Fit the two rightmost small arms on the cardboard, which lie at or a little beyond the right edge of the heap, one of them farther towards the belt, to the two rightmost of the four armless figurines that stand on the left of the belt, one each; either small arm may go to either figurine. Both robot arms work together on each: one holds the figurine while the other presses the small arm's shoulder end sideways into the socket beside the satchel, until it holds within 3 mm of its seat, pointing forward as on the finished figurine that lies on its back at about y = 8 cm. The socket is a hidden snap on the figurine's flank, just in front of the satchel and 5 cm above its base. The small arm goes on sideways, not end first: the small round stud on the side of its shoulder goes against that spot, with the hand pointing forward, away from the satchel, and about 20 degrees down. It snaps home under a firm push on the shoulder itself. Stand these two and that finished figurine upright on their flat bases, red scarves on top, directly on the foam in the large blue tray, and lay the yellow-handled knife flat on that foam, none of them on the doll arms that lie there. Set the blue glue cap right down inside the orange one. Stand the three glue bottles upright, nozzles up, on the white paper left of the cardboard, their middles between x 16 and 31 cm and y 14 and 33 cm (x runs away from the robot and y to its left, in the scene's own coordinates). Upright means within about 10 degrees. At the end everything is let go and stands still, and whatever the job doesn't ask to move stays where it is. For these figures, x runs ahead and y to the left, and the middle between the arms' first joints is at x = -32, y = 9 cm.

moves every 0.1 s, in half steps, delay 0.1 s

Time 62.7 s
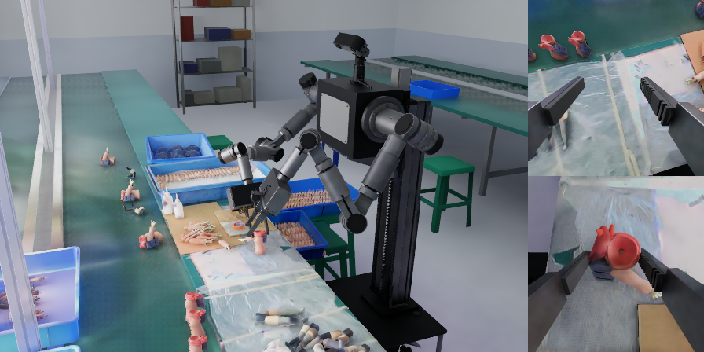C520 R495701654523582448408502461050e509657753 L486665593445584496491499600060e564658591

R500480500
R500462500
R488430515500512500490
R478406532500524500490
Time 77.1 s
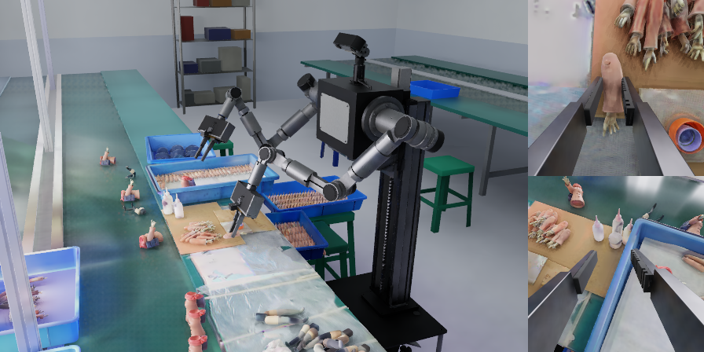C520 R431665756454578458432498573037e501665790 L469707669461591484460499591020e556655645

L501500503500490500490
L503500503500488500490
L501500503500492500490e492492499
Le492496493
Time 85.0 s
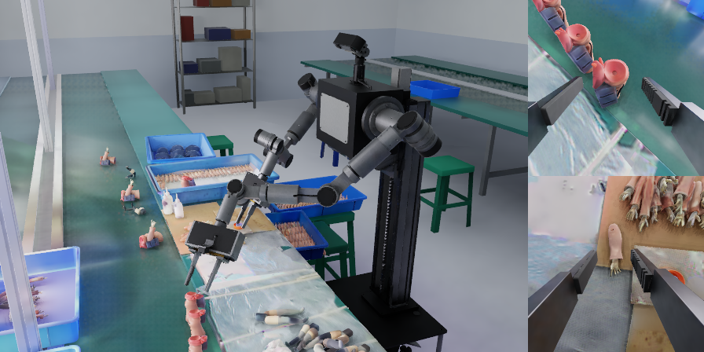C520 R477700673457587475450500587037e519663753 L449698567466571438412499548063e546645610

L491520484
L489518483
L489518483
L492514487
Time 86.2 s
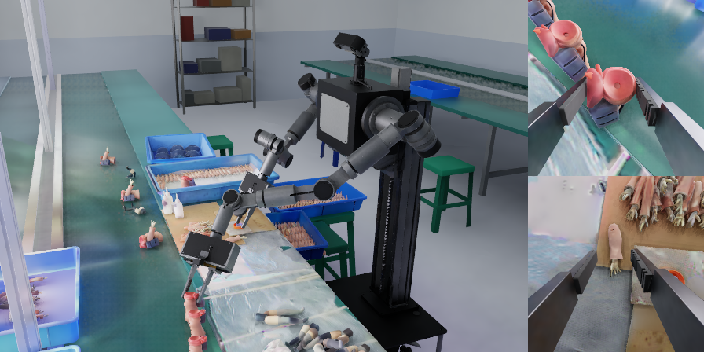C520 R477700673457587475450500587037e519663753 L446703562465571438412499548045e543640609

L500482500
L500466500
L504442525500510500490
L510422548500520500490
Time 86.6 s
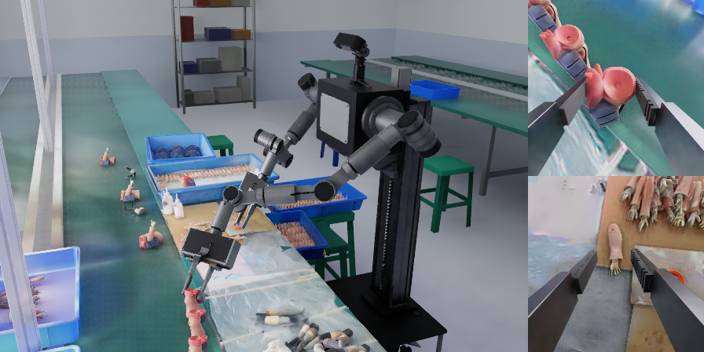C520 R477700673457587475450500587037e519663753 L446699563465571440413499550045e544642608

L513442553500524500490
L512466549500526500490
L508488537500528500490
L505502527500530500490
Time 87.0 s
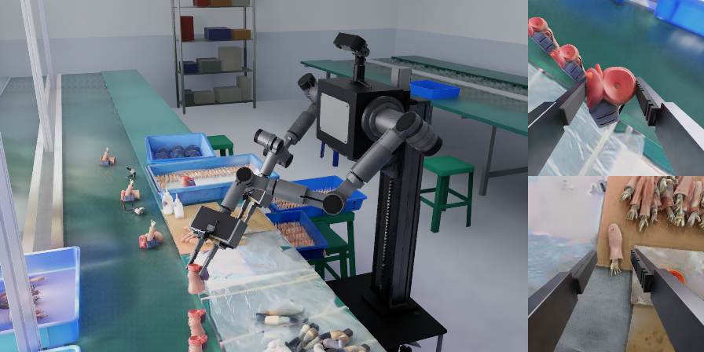C520 R477700673457587475450500587037e519663753 L448687573454571447424499565045e551651606

L507508522501528498490
L506506524500528500490
L506504525500528500490
L506508524500530500490
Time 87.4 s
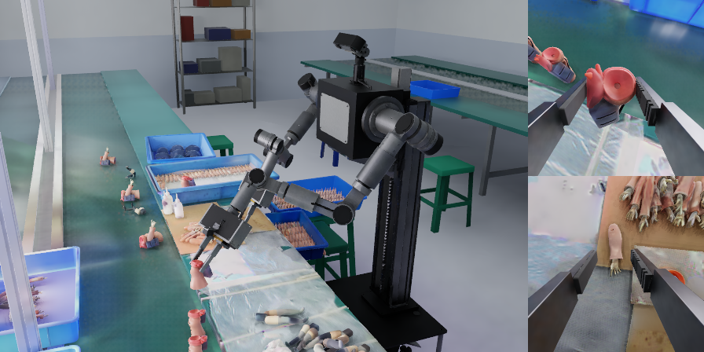C520 R477700673457587475450500587037e519663753 L449687578444571458439499579045e558657601

L504506523500530500490
L504506523500528500490
L504504525502528501490
L506504525500528500490
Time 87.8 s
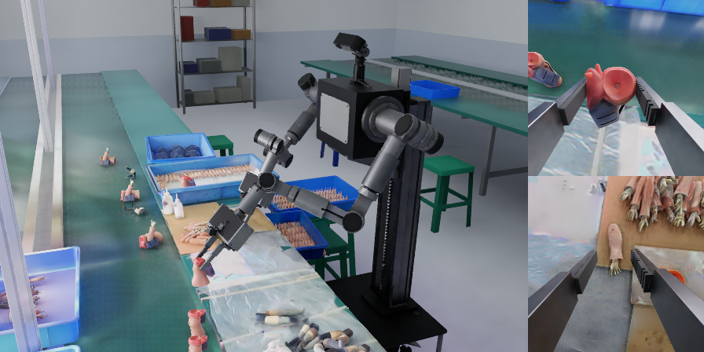C520 R477700673457587475450500587037e519663753 L450688584435571473461499592045e564660594

L506504524500528500490
L504506523500528500490
L503504514500516500490
L502502511500514500490
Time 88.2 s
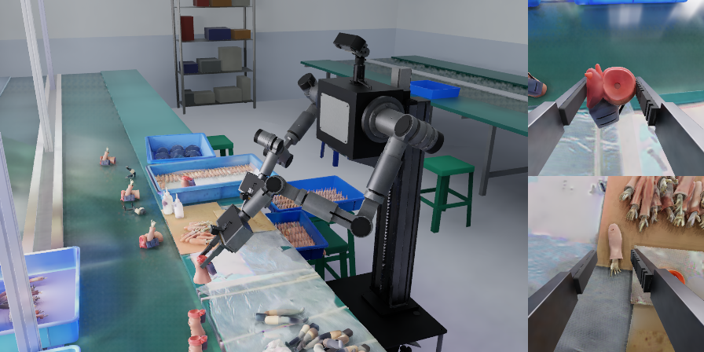C520 R477700673457587475450500587037e519663753 L451689588431571484477499597045e569661589

L503502516500520500490
L503502514500518500490
L503502514500516500490
L503502514500516500490
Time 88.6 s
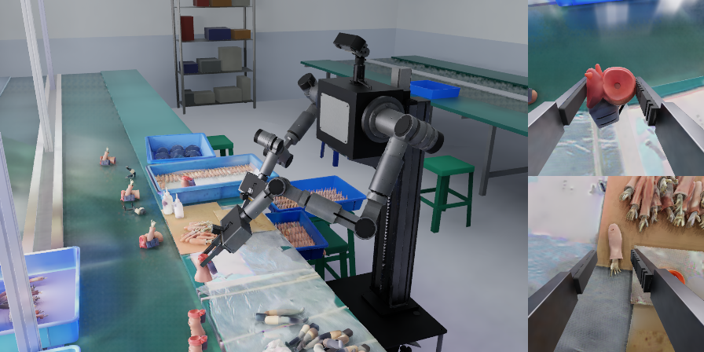C520 R477700673457587475450500587037e519663753 L452690592430571493490499599045e571660585

L502502511500516500490
L501502509502514501490
L503502510502512501490
L503500510500510500490
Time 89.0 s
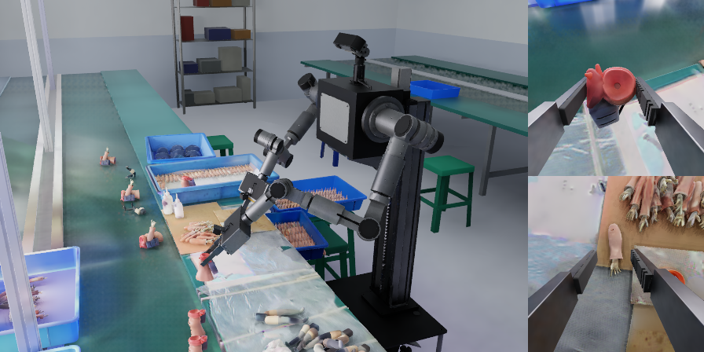C520 R477700673457587475450500587037e519663753 L453691595429571502501499600045e572659582

L501502509500510500490
L501502509500508500490
L502500507500508500490
L500500506500508500490
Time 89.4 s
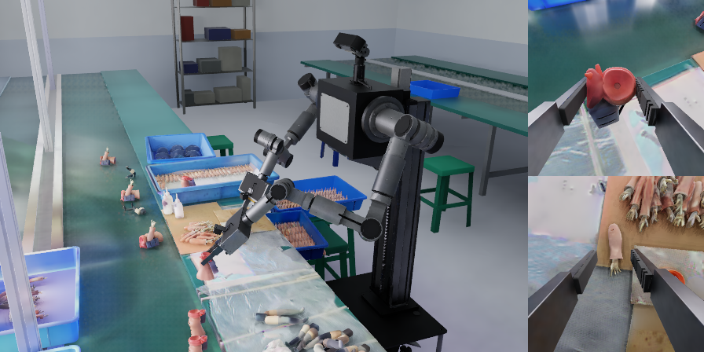C520 R477700673457587475450500587037e519663753 L453691596430571506508498600045e573659580

hold
L501500503500504500490
L502500505500506500490
L501500504500506500490
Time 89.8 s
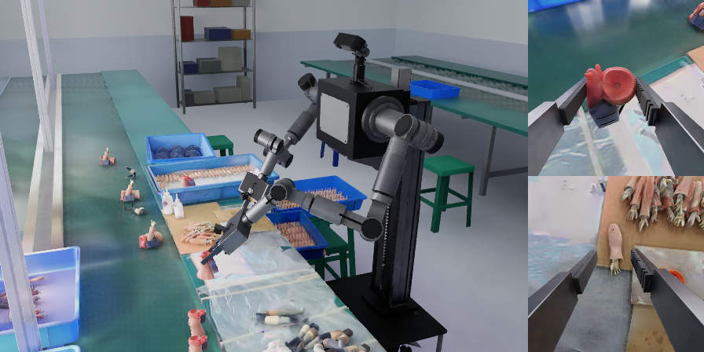C520 R477700673457587475450500587037e519663753 L453691597430571509512498599045e573658579

L501500504500506500490
L501500504500506500490
L501500504500506500490
L501500504500506500490
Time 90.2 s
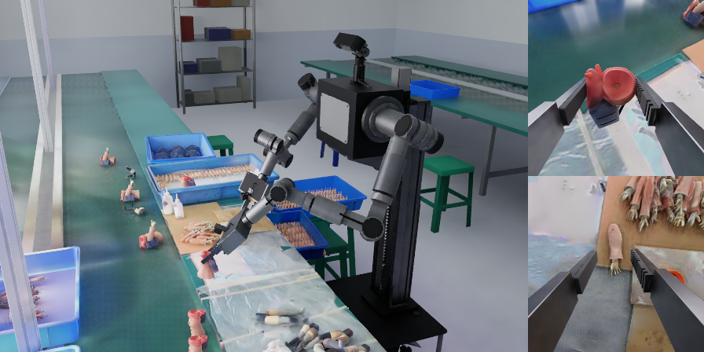C520 R477700673457587475450500587037e519663753 L454691599430571513517498599045e574657577

L501500504
L501500504500506500490
L501500504500506500490
L501500503
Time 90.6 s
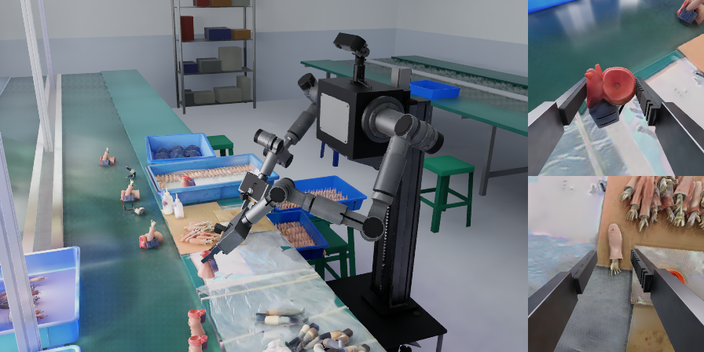C520 R477700673457587475450500587037e519663753 L454691599431571516520498598045e574656576

hold
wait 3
L502502511500514500490
L505506521500528500490
L505508521500530500490
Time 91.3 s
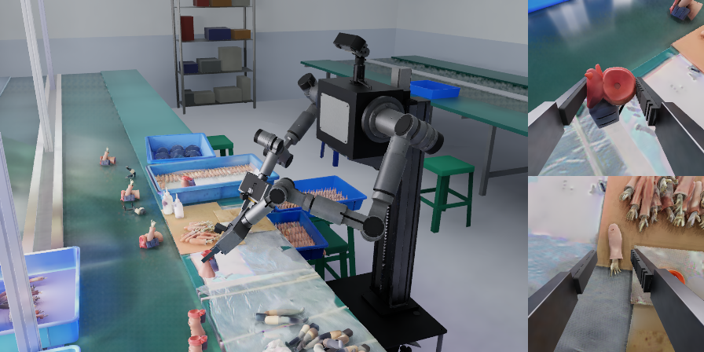C520 R477700673457587475450500587037e519663753 L454692602433571521528499596045e573655575

L503508520502528501490
L503510520502528501490
L502512518500528500490
L502514518500526500490
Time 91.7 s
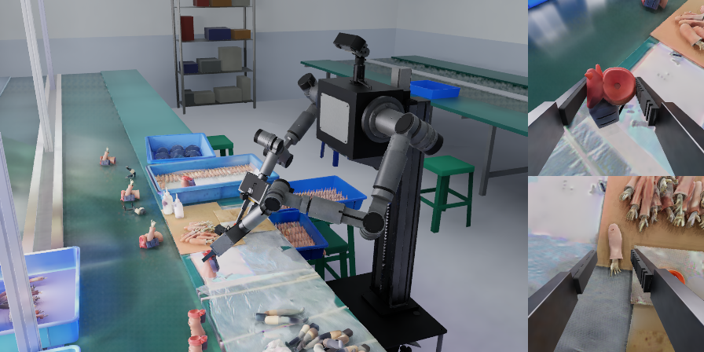C520 R477700673457587475450500587037e519663753 L456694606439571535549499587045e572650572

L502514518502524501490
L502514511502516501490
L500512506500508500490
L501514503
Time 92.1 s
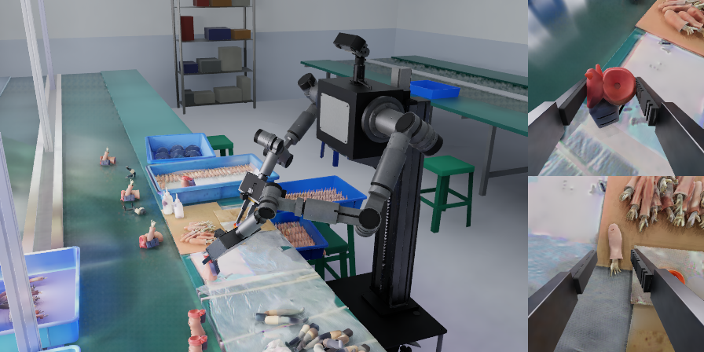C520 R477700673457587475450500587037e519663753 L456698608444571544561499579045e569648572

L500514500
L500510500
L500506500
L500502500500500500519
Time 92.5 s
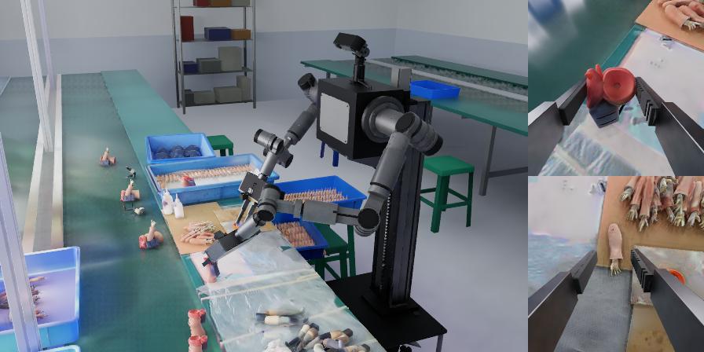C520 R477700673457587475450500587037e519663753 L456700608445571544562500578045e569648572

L500500500500500500519
L500500500500500500516
hold
hold
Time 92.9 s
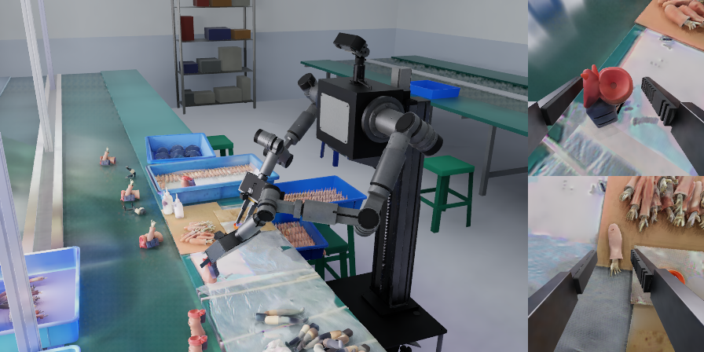C520 R477700673457587475450500587037e519663753 L456700608445571544562500578063e569648572

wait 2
L509488493
L518476485
L521474484499490497500
L519476488496478494500
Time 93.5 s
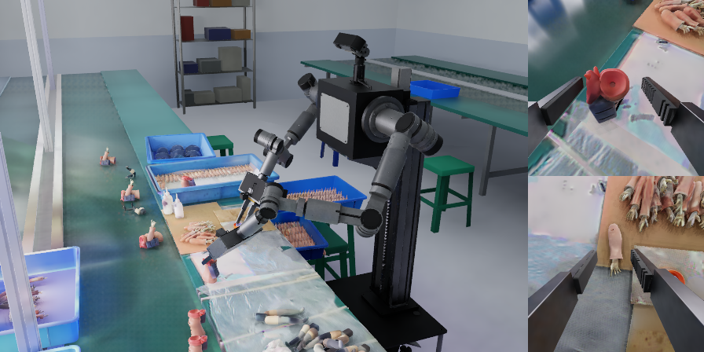C520 R477700673457587475450500587037e519663753 L458696607444570544561499579063e571648571

L512486496493472491500
L506494502493468491500
L501496503490466492506
L502498505491466490506
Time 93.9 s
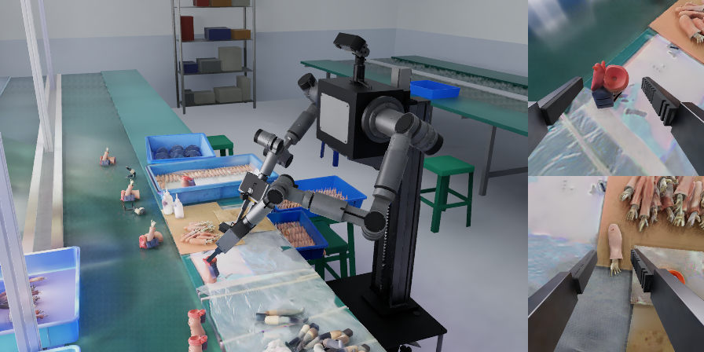C520 R477700673457587475450500587037e519663753 L460693606441576528541499591064e572650571

L502496507493468491500
L500494506493466491500
L500494506493466491500
L502494507492468493500
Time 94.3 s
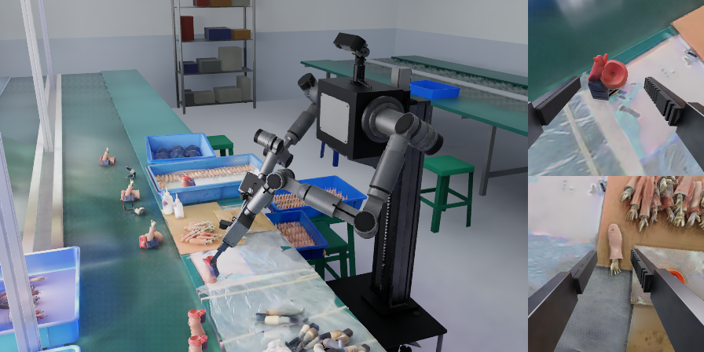C520 R477700673457587475450500587037e519663753 L461693607443581508516502599068e567652578

L502494507491466490506
L502494507491466490506
L500492506493466491500
L502494505493466491500
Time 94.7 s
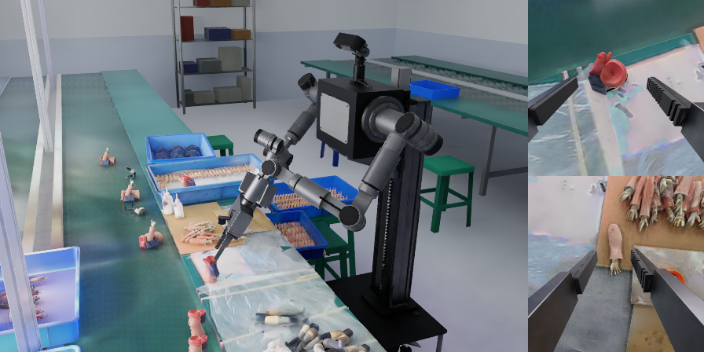C520 R477700673457587475450500587037e519663753 L461692608449585489491507599074e559652588

L500494506494476494500
L500496506497486497500
L499498502498492499500
hold
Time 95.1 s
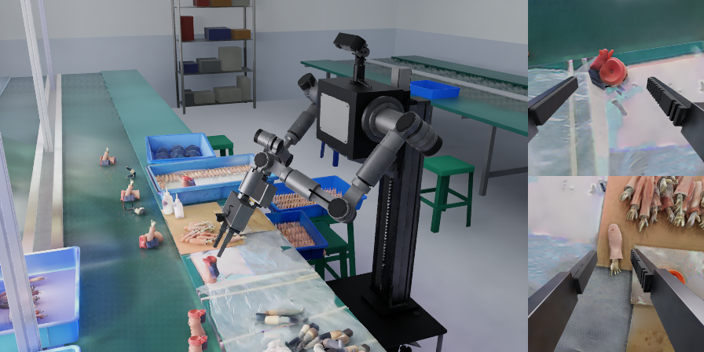C520 R477700673457587475450500587037e519663753 L461692610455587479476511596074e553650596

hold
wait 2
R496504499 L498502499
R496508499 L497504497
R492514497 L494510494
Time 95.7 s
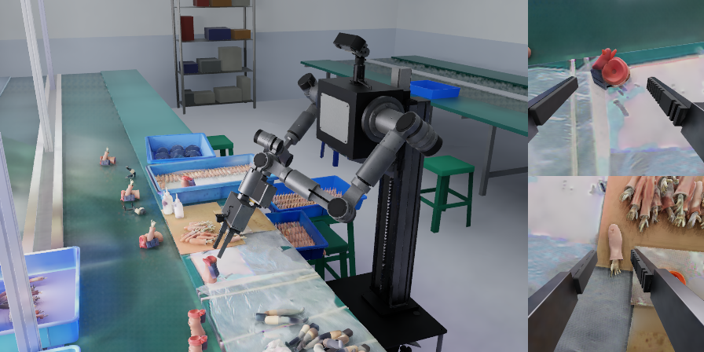C520 R476700673457587475450500587037e519663753 L461692609456587478475512596074e553650596

R491520497500502500500 L491514490499500497500
R490522498 L489516490
R488522498 L486516491
R488524498 L488518491
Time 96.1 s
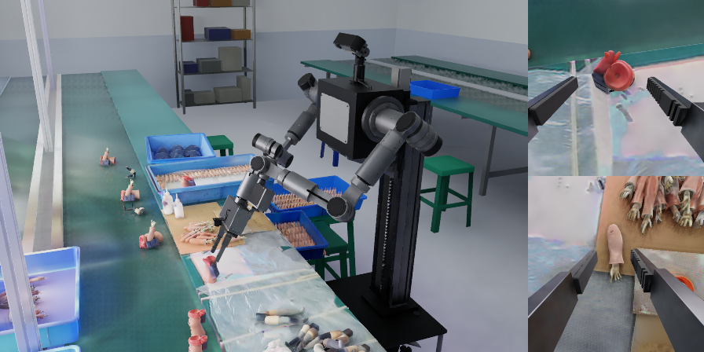C520 R474704672457587475451500587037e519664754 L459695607456587477475513596074e552650596

R491524497 L490518492
R491522495 L490520492
R489522494 L489520494
R492522497 L489520494
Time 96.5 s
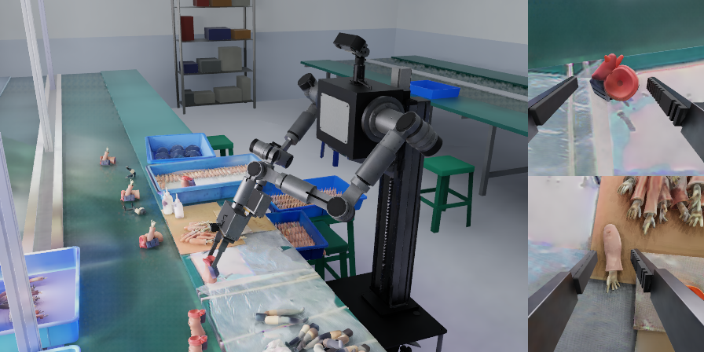C520 R472709671457587476451500587037e519664754 L457699606456587477475513596074e552649597

R498522499 L491520495
R500516500 L491518495
R500510500 L491516497
R500504500 L494512498
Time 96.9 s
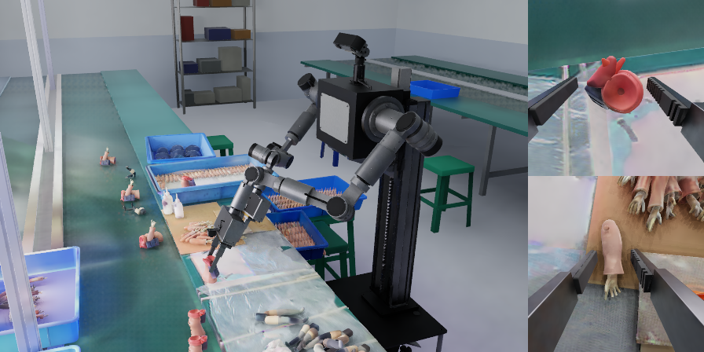C520 R471713671457587476451500587037e520665755 L455702605456587477475513596074e552650597

L496506499
R500500500500502500464 L498502499500500500460
R500500500500502500464 L500500500498500499460
R501500498500500500474 L500500500500500500460
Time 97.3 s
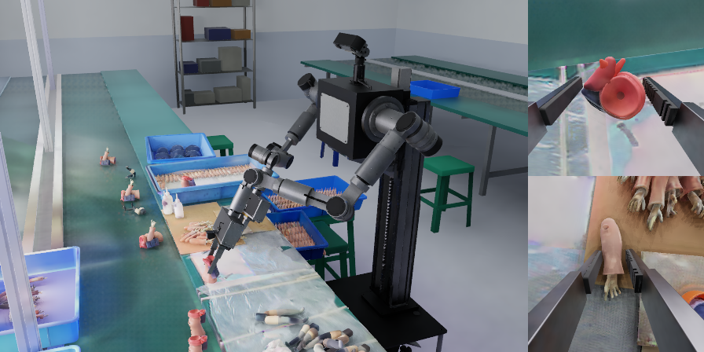C520 R471713671457587476452501588023e520665755 L454704604456587477475513596061e552650598

R500500500500500500482 L500500500500500500460
R500500500500500500482 L500500500500500500460
R500500500500500500482 L500500500500500500460
R500492500 L500492500
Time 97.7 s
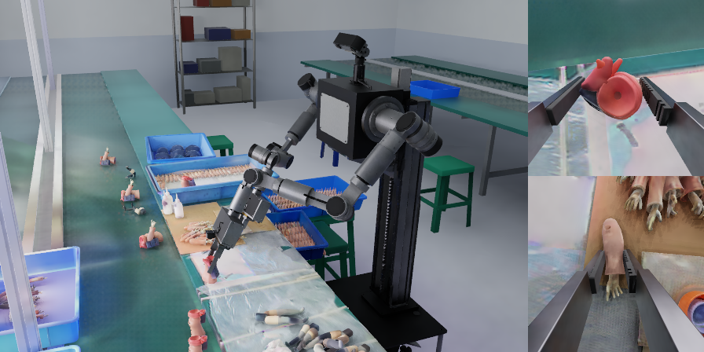C520 R471713671457587476452501588020e520665755 L454704604456587477475513596057e552649598

R500484500 L500484500
R500470500 L500470500
R500458500 L498456499
R496450471487496495490 L499448533510506508490
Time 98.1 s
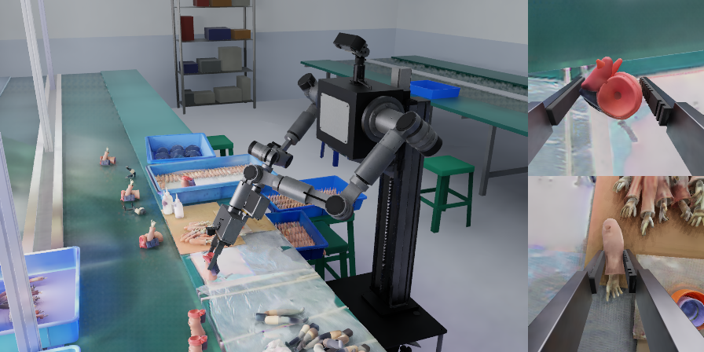C520 R471709672456587476453500588020e519664754 L454699604456587477475513596057e552649597

R493448444474492490490 L501446568522514516490
R489448436468492488490 L501448579525516520490
R489450436468492488490 L502448577525516520490
R490448435469492487490 L501446579525518518490
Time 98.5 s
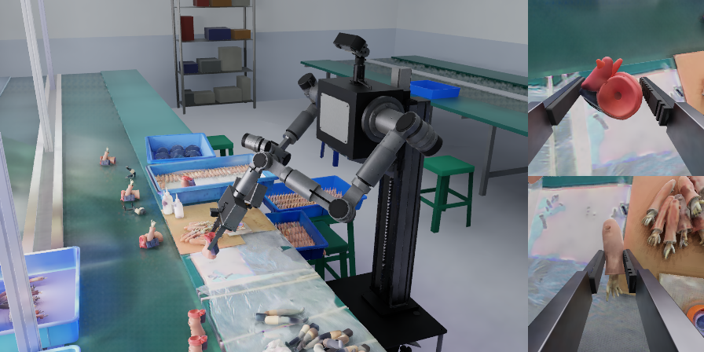C520 R470698660464584458448520583020e516662753 L454687618445583494484496599057e554651596

R490448435469492487490 L504448578525518518490
R492470463470494489490 L501468556527516520490
R500492489470494489490 L501492532527516520490
R502502501471492487490 L503502522525516518490
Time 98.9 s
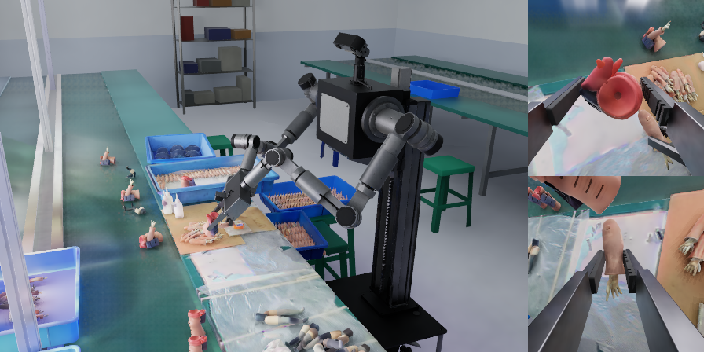C520 R468690650474574438447543573020e515662755 L454678632434573517499476597057e560656594

R499502502469492487490 L502500524525516518490
R499500502469492487490 L503500522525516518490
R502502501469492487490 L503500522525516518490
R500500500482496491490 L502500513516508510490
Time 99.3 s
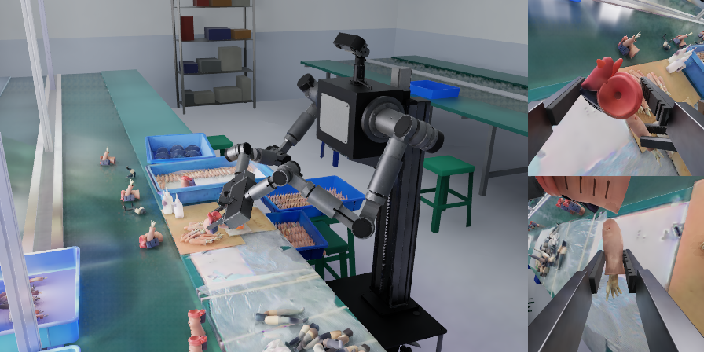C520 R469689649485560421447563557019e518668764 L454677637428558538515459590057e570663590

R499502502484498492490 L502500511516508510490
R500498500477494492490 L500498517518512515490
R502500501482496491490 L500500513515508512490
R496486482480496491490 L502486524519510513490
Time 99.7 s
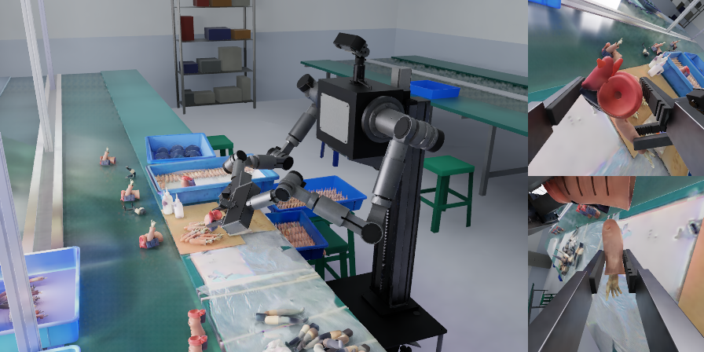C520 R469690650491549413449573546019e520671767 L455677640427546550526451583057e576665587

R495472462472494490490 L503472539524514517490
R495472466469492487490 L500474534525516518490
R496480475469492487490 L502482524525516518490
R498488489482496491490 L500490511516508510490
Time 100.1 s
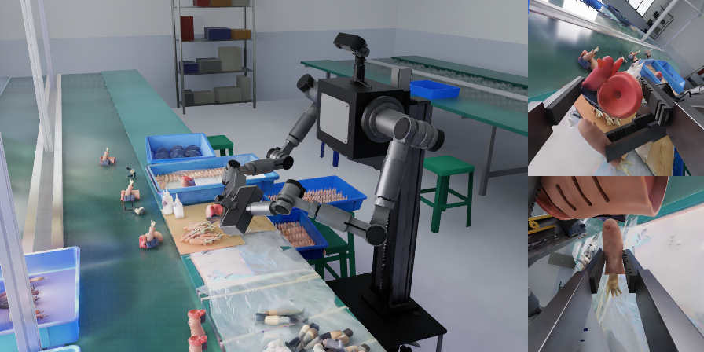C520 R467686644499531405453584528019e520670766 L455673646428528564541443571057e579666586

R499496496495500496490 L499496502506502502490
hold
hold
hold
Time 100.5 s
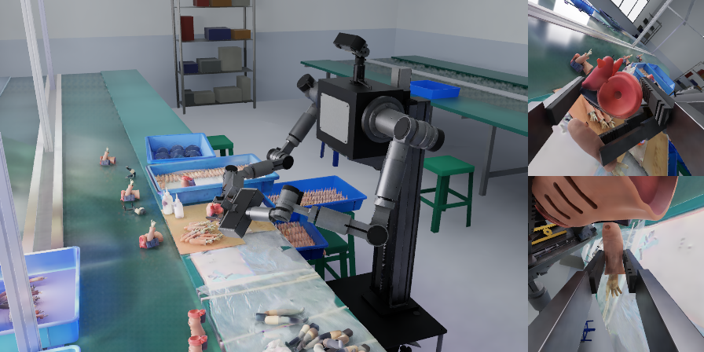C520 R467685643501526403455586523019e520669764 L455673647429523567544441567057e579666586

hold
R499494504500504500490
R496488505500506500490
R496486505500508500490
R496486505501508498490
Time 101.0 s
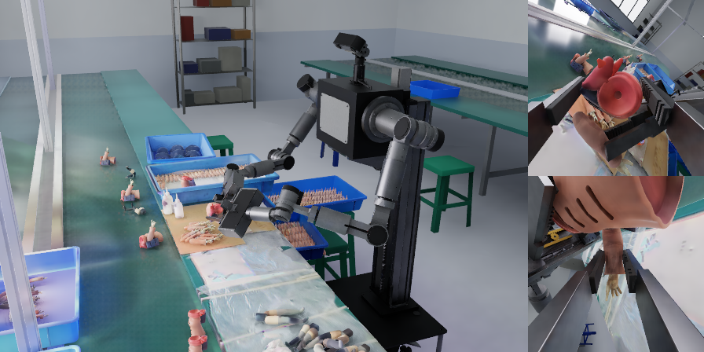C520 R466683643498525403456587524019e521670765 L455673647429523567544441567057e579666586

R497488508
R496490511499500502490
R497492509501504496490
R498490506504510489490
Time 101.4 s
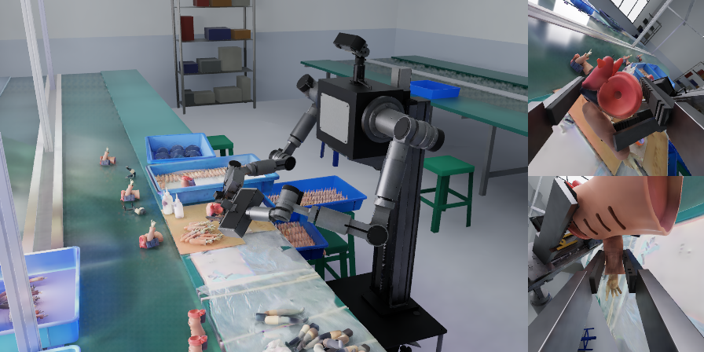C520 R466681645494526404458587526019e522671766 L455672647429523567544441567057e579666586

R497494508498496506490
R495498509492480523490
R495492507497498501490
R499486504506520479490
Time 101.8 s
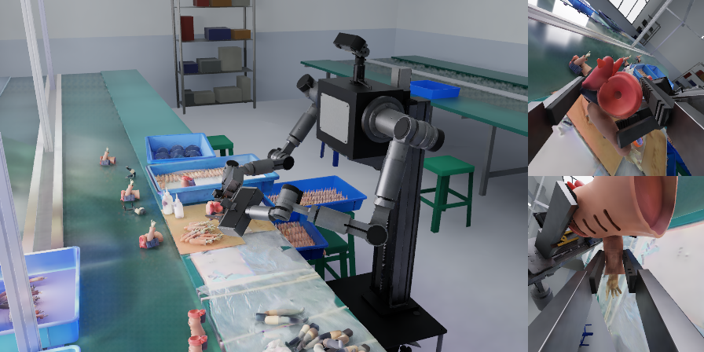C520 R465680647497524403454586523019e521671767 L455671647429522567545440567057e579666586

R498494506501504498490
R495498509493482521490
R495492509499496502490
R499486504507518481490
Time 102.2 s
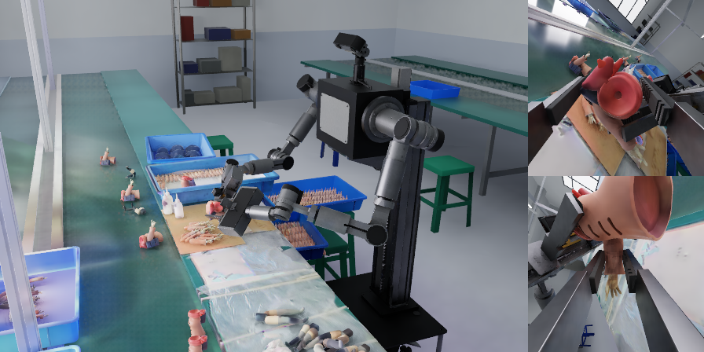C520 R465679648497525403454586523019e520671768 L455671647429522567545440567057e579666586

R501492504503508492490
R495494507497494508490
R494496506497494508490
R496494505
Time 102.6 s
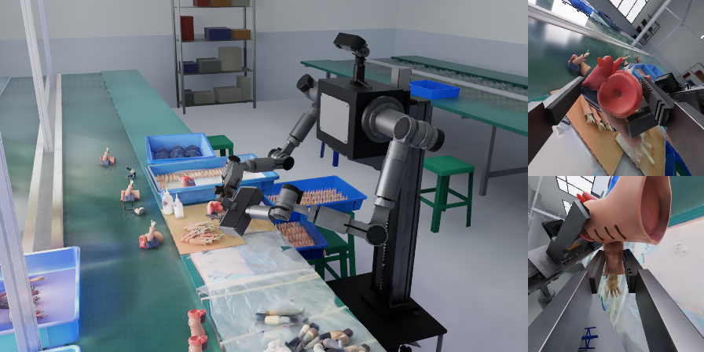C520 R465677649495526404458587526019e521672769 L455671648430522567545440566057e579666586

R497492508
R497492509
R495490509
R495490509
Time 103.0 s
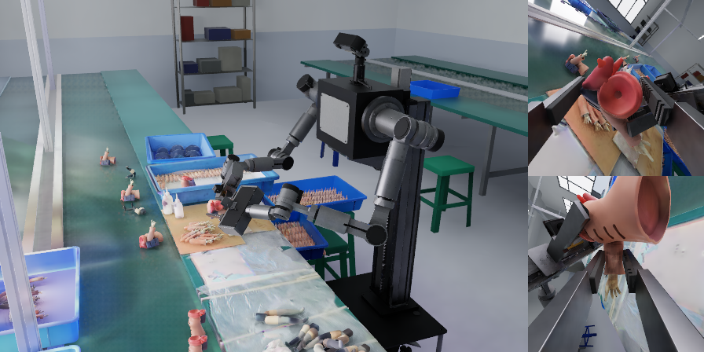C520 R465677650496526404457587525019e520672770 L456670649430521568545439565057e579666586

R500500500
R500500500
L499502496
R497496501
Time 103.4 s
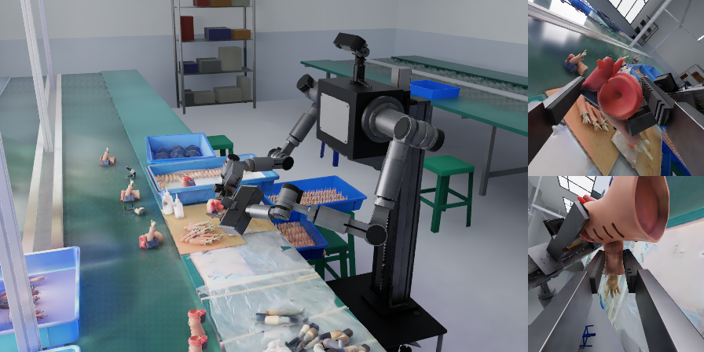C520 R465677650496526404456586525019e520672770 L456670649430521568544438565057e579666586

L499504497
L499504497
R503506492 L499502496
R505512485 L499502496
R504508489 L499504497
R501502496501500498516
R500500500501500498516
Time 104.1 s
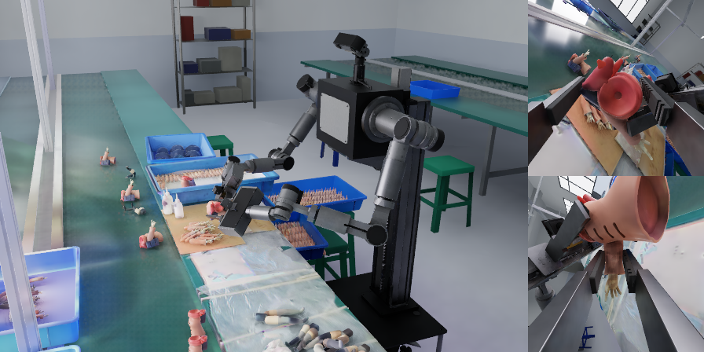C520 R465678649495526404456586525023e521672769 L455672648429523567545441567057e579666586

R500500500500500500512
hold
hold
hold
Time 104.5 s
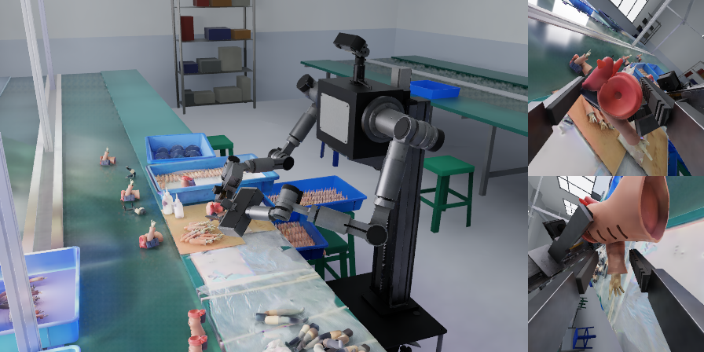C520 R465678649495526404457586525034e521672769 L455672647429523567545441567057e579666586

R502500501
R501500503
R502500511
R502500518
